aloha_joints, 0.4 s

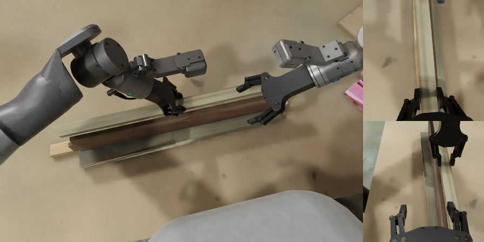R joints 52 74 -53 -108 46 20 67, 349 -138 214, -2 80 -60, 100 3 1, 72. L joints -94 39 95 -99 -58 46 -43, 408 1 160, 2 -54 -84, -100 -3 0, 29. Camera 119 55 777, 36 -7 -93, -20 -98 0
[-1.634, 0.678, 1.652, -1.732, -1.013, 0.811, -0.742, 0.40, 0.912, 1.286, -0.917, -1.889, 0.800, 0.354, 1.172, 0.99]

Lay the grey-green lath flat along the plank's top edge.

[-1.615, 0.697, 1.646, -1.785, -1.028, 0.826, -0.703, 0.00, 0.912, 1.286, -0.917, -1.889, 0.800, 0.354, 1.172, 0.99]
